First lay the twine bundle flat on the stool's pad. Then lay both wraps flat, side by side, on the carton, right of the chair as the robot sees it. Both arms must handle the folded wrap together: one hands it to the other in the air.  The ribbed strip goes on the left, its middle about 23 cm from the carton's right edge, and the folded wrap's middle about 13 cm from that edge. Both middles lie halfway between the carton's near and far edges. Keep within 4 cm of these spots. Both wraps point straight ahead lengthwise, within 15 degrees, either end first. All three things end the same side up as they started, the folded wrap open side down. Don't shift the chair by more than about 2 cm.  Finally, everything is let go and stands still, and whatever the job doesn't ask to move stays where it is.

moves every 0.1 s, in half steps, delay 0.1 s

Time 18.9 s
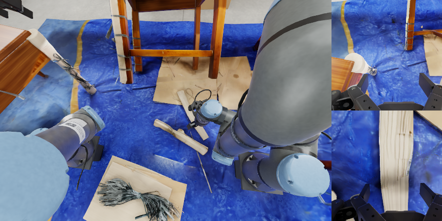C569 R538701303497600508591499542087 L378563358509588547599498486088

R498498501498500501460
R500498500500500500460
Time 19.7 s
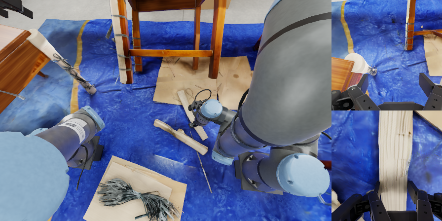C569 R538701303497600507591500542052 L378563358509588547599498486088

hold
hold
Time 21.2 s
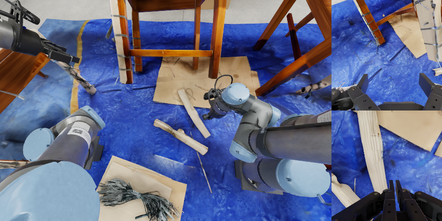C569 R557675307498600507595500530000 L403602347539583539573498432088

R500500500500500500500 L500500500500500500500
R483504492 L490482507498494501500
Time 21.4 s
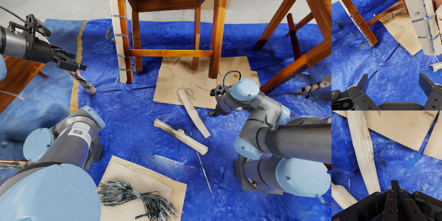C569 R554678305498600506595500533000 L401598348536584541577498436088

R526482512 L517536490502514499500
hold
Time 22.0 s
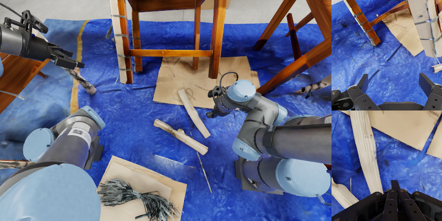C569 R557675307498600507595500530000 L403602347539583539573498432088

R471508504503492501540
R452516507504486500540
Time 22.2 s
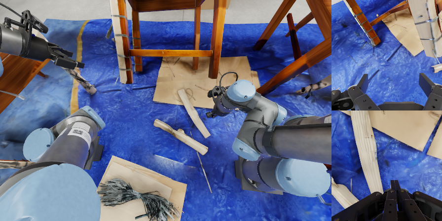C569 R555676307497600507595500532013 L403602347539583539573498432088

R443518511504484500540
R437520511505482502540
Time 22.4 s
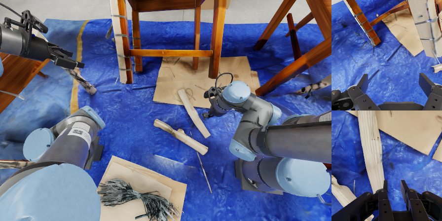C569 R550678308497600509593500537038 L403602347539583539573498432088

R440520512505482502540
R447518509505484502538
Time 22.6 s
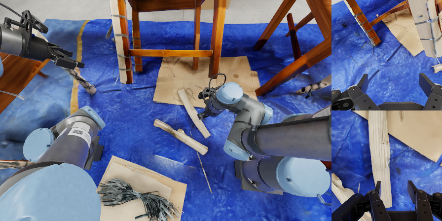C569 R544679309495599510591500542062 L403602347539583539573498432088

R453516508503486501526
R472530502501492502514
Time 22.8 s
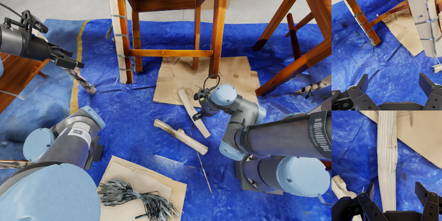C569 R540681310495599511589500546086 L403602347539583539573498432088

R490546498
R505568491
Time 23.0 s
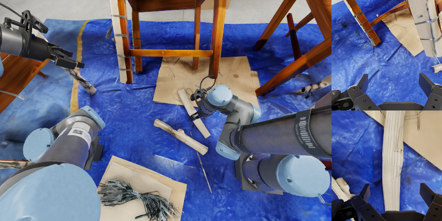C569 R538685310494599511588500548087 L403602347539583539573498432088

R507576490
R507574490
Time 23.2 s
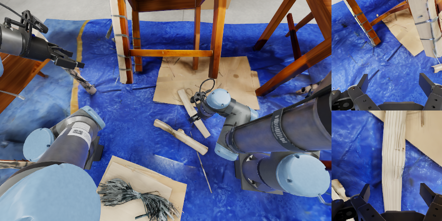C569 R539691309494599511588500548087 L403602347539583539573498432088

R507564492
R506544493
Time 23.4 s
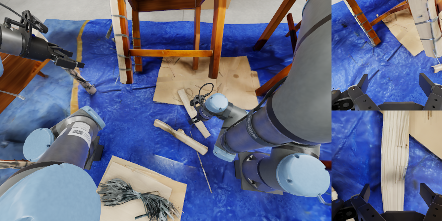C569 R539697309494599511588500548087 L403602347539583539573498432088

R504534494
R503516497
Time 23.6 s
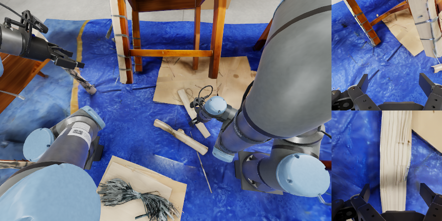C569 R539700308494599511588500548087 L403602347539583539573498432088

R502508499
R500500500502500499460
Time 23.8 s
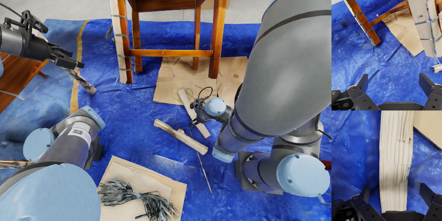C569 R540701308494599511588500548087 L403602347539583539573498432088

R500498500502500499460
R500498500500500500460
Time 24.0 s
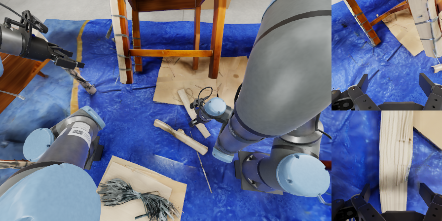C569 R539701308494599512588500548071 L403602347539583539573498432088

R502500499500502500460
R502500499500500500460
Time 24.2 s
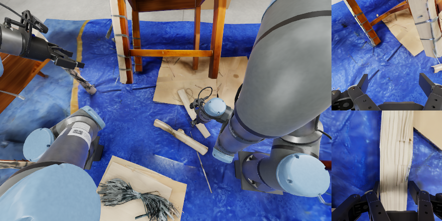C569 R540701308494599511588500548053 L403602347539583539573498432088

R500500500500500500460
R500500500500500500460
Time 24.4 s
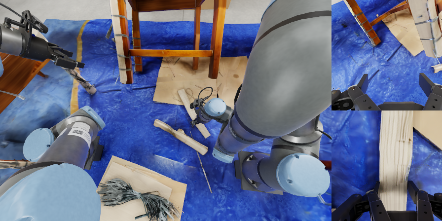C569 R540701308494599511588500548052 L403602347539583539573498432088

R500500500500502500460
hold
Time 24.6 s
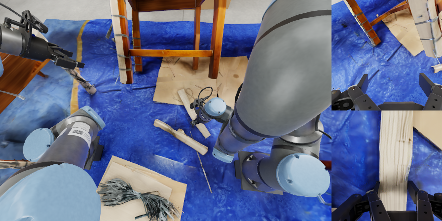C569 R540701308494599511588500547052 L403602347539583539573498432088

hold
hold
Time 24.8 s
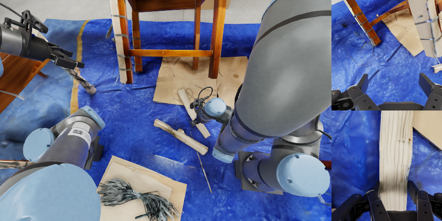C569 R540701308494599512588500547052 L403602347539583539573498432088

R502486499 L511514495499508498500
R501472497 L519528489501514497500
R503448497 L535550480503524497500
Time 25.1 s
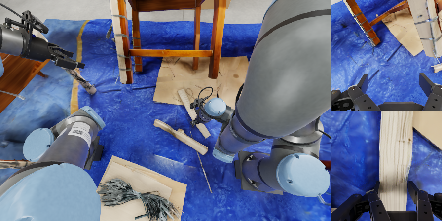C569 R540699308494599511588500547052 L405604346541583538570498429088

R503438497 L539560475505528497500
R520422500500504500490 L549578468505538496500
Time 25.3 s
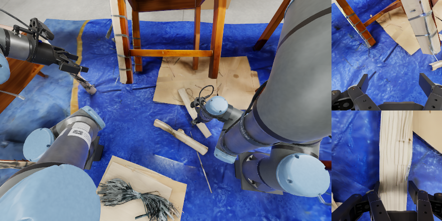C569 R540694307494599511588500547052 L408610344544582536564498423088

R533414500500508500490 L553590462504544494500
R563408508500514500490 L557606456505550491500
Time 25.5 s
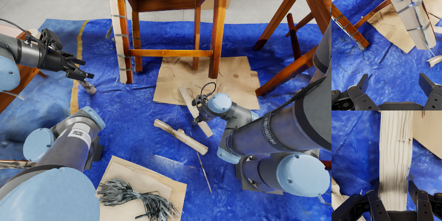C569 R543687307495599511589499545052 L413617341550581530554499416088

R581410513501518502490 L555612453505550491500
R601424528501524502490 L552618450506552489500
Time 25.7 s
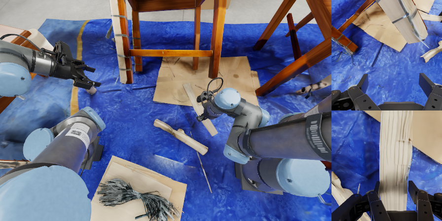C569 R550678308495599512591499541052 L418627337557579523540499408088

R607434536502526504490 L546620448503552488500
R610456557503526503490 L541622446502552486500
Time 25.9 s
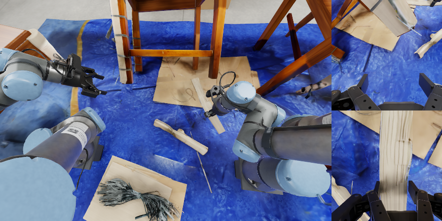C569 R560672311496599512594500533052 L422638332563576515524499403088

R608468571505524502490 L538624445500552487500
R597494590505524502490 L537624446500552485500
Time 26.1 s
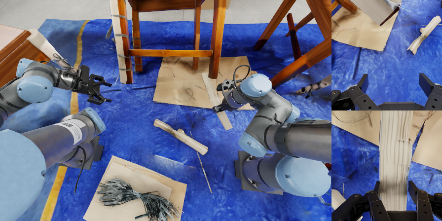C569 R570669317496599514597500526052 L425649327567574505508499400088

R590506599503524501490 L537624446499552483500
R573524610501522502490 L543620445496550482500
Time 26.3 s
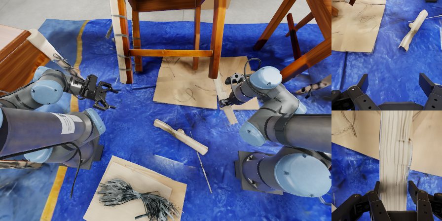C569 R578670325497599515598501518052 L428660323571570493492499400088

R563532617500520500490 L552618445496550482500
R547542617500518500490 L572610447494546483500
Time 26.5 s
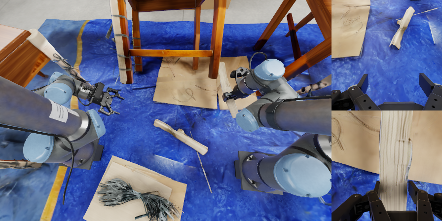C569 R584672336497599515599501512052 L433671318573566481477498403088

R540544616499518498490 L587602451495544485500
R529544606497516499490 L606580458494534487500
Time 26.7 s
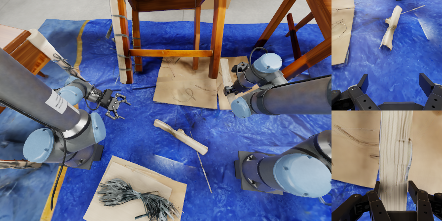C569 R588676346499599515600500506052 L440681313573562470463498407088

R523544597497514499490 L613562463496528491500
R518542582497512499490 L611538473497516495500
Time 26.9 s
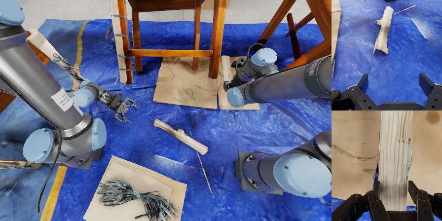C569 R590680355500599514600500502052 L450687310572559463455498411088

R515542575497510499490 L604528476500512496500
R512540559497508499490 L587516484501508497500
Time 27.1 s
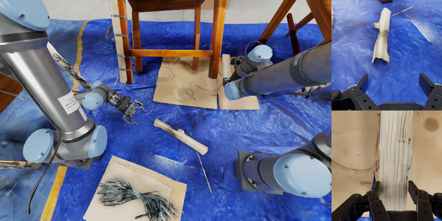C569 R591684362500599514600500498052 L460689308571558460451499413088

R508542547498506501490 L579512485499506498500
R505540524 L562508491
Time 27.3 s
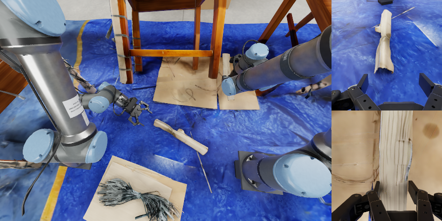C569 R592688366501599513600500497052 L467691307570558459449500414088

R502538514 L553506491499502498500
R500522504 L529504496
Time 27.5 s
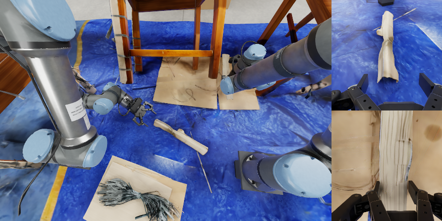C569 R593691368500599513600500496052 L472691306570557458449499414088

R500510504 L514502496
hold
